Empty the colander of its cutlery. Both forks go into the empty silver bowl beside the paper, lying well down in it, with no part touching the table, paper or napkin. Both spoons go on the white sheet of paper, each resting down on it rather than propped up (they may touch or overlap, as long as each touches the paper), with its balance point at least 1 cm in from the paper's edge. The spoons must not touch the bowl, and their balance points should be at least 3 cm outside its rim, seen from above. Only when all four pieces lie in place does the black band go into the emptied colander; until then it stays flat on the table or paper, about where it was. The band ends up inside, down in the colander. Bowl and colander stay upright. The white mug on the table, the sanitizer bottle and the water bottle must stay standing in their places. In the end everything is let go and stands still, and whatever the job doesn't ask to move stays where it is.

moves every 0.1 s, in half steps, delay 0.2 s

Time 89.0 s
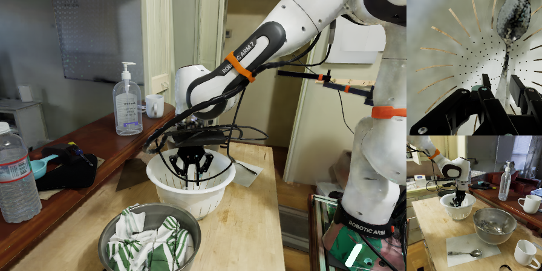C522 R497604403505599485402502479031e589472383

R480536480496504505500
R483536480495504503500
R483534480495504503500
R482534481496504502500
R482532481
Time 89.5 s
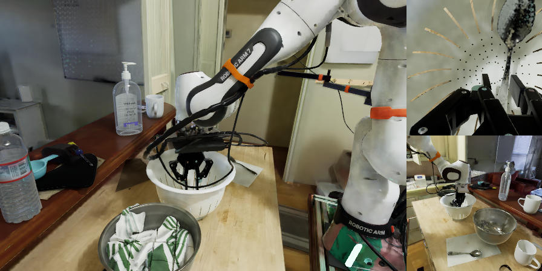C522 R497607402505599485402501480031e587473383

R480526483
R482522484
R482518484496502505500
R482516484496502505500
R482516484495502503500
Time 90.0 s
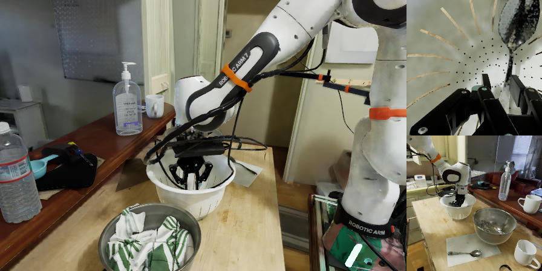C522 R497610401505599485402502479031e585474384

R482516484495502503500
R485514487
R490510494
R491504498
R493498502
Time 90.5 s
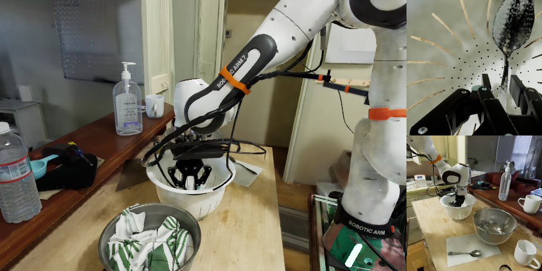C522 R496612399503599483402500481031e584474384

R495494503
R497494503
hold
hold
R504500501
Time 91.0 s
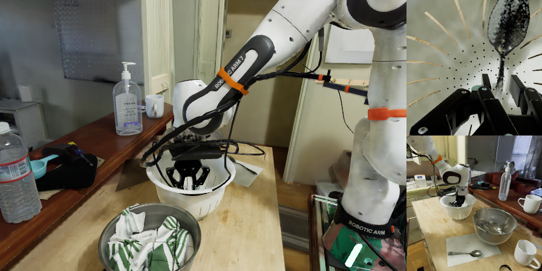C522 R494612399503598483402499480031e583474384

R504500501
R504500501
R504500501
R504500501
R504500501
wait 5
R500498500500500500470
R500498500500500500470
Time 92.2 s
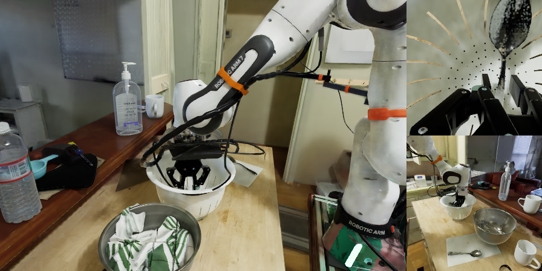C522 R495612399503598483402500480031e583474384

R500498500500500500472
R500498500500500500482
R500498500500500500491
R500500500500500500492
R500496500502500501492
